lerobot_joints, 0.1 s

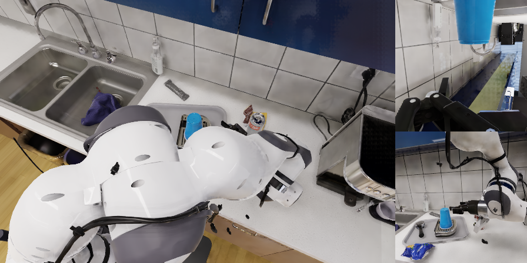R joints -54 35 6 -112 66 85 -151, 503 -180 339, 43 90 -11, -90 43 0, 87. Camera 86 -300 1003, 49 21 -84, 39 -92 0
{"j1.pos": -53.8, "j2.pos": 34.9, "j3.pos": 6.0, "j4.pos": -112.2, "j5.pos": 65.5, "j6.pos": 85.4, "j7.pos": -150.8, "grip.pos": 100}

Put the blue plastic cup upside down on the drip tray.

{"done": true}
